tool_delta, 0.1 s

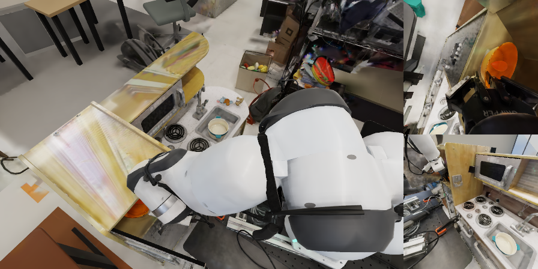R -169 817 272, -50 86 8, -86 -50 12, 27. Camera 1027, 0 82 57, 100 0 0

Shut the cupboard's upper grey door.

R504496468499502500499
